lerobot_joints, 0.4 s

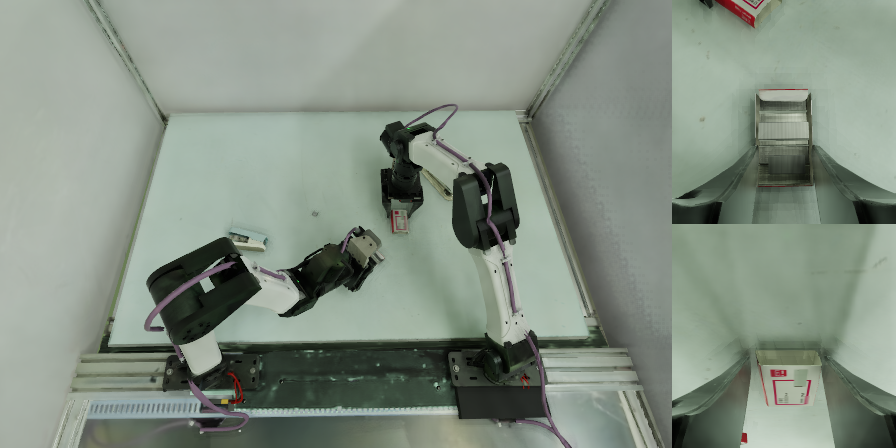R joints 21 139 115 -66 0 23, 400 -133 13, 0 0 -100, -3 -100 0, 50. L joints -56 104 32 44 -4 -2, 242 -33 33, 56 -70 -45, -78 -63 0, 37. Camera -104 35 867, 48 0 -88, -1 -100 -1
{"right_j1.pos": 20.9, "right_j2.pos": 139.2, "right_j3.pos": 115.0, "right_j4.pos": -66.0, "right_j5.pos": -0.5, "right_j6.pos": 23.1, "right_grip.pos": 59, "left_j1.pos": -56.4, "left_j2.pos": 103.7, "left_j3.pos": 32.2, "left_j4.pos": 44.0, "left_j5.pos": -4.1, "left_j6.pos": -2.4, "left_grip.pos": 43}

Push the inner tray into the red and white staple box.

{"right_j1.pos": 20.9, "right_j2.pos": 139.7, "right_j3.pos": 116.1, "right_j4.pos": -66.7, "right_j5.pos": -0.4, "right_j6.pos": 23.1, "right_grip.pos": 55, "left_j1.pos": -56.4, "left_j2.pos": 103.7, "left_j3.pos": 32.2, "left_j4.pos": 44.0, "left_j5.pos": -4.1, "left_j6.pos": -2.4, "left_grip.pos": 40}
